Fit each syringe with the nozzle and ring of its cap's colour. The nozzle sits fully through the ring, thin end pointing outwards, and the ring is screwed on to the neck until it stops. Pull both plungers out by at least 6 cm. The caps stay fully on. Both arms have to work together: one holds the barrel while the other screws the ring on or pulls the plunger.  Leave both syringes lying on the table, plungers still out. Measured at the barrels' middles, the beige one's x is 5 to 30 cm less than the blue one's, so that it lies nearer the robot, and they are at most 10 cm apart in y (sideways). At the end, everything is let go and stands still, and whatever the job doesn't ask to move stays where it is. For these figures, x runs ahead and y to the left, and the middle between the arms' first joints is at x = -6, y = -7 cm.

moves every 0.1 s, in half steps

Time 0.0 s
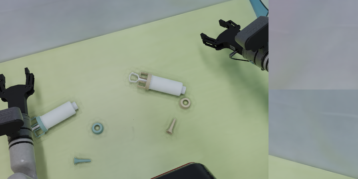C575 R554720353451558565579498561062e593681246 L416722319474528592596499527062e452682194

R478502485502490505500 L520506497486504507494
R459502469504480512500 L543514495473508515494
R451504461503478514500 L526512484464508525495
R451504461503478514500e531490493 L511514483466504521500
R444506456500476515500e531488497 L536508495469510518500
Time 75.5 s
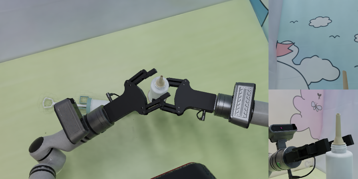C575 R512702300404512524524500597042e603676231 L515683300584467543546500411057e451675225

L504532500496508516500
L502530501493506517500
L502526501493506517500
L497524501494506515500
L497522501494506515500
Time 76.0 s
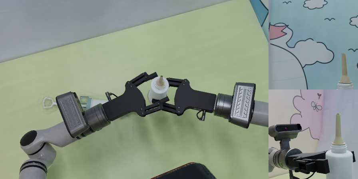C575 R512702300404512524524500597042e603676231 L516690300590481539540500408058e447673226

L501516503494506515500
L499514502493506517500
L497516501493506517500
L496514500496506516500
L497510501498504510500
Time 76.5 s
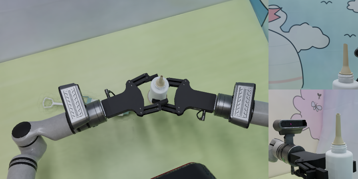C575 R512702300404512524524500597042e603676231 L516693300594495535535500406058e442671225

L499506502498504510500
L502510501495506513500
L501506503498504510500
L499502502500500504460
L502500501500500500460
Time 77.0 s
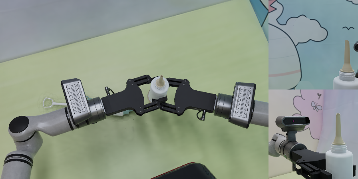C575 R512702300404512524524500597042e603676231 L516695300595502533533500405044e440669226

L500500500500500500460e494494504
L501500498500500500460e494494504
L500500500500500500460
L501500498500502500460
hold
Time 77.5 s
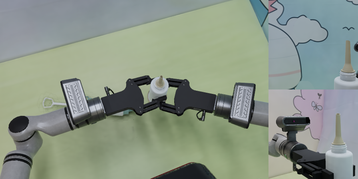C575 R512702300404512524524500597042e602676231 L516695300595502532532500405042e439668226

hold
hold
hold
R499500502500500500517
R499500502500500500517
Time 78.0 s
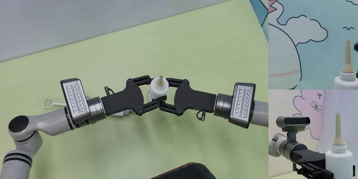C575 R512702300404512523524500597048e603676231 L516695300595502532532500405042e439668227

R499500502500500500515
L498498506
R526500493e527486498 L498498506
R552498488e538478491 L501496503
R561508492504496495487 L502496501
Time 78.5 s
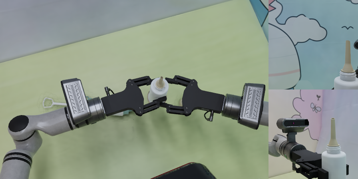C575 R518702300404512524524499597055e607674232 L516695300595502532532500405042e439668227

R550514488507488494487
R530518495514478491491
R516518498520472487500
R506516500523468485500
R504522500523468485500
